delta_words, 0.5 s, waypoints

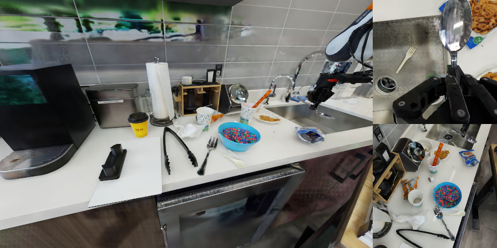R 671 253 632, -2 100 -1, -99 -2 -12, 9. Camera 370, 0 49 87, 100 0 0

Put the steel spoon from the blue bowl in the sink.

R right 159 down 130 away 89 tipright 1 close 9
